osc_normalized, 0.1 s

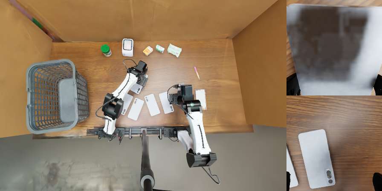R 259 -228 173, 32 3 -95, 9 -100 0, 94. L 399 34 59, 8 -8 -99, -46 -89 3, 81. Camera 141 1 1019, 15 0 -99, 0 -100 0

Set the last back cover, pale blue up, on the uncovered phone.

[0.000, 0.000, 0.000, 0.000, 0.000, 0.000, -1.00, -0.002, 0.000, -0.006, 0.000, 0.000, 0.000, -0.61]
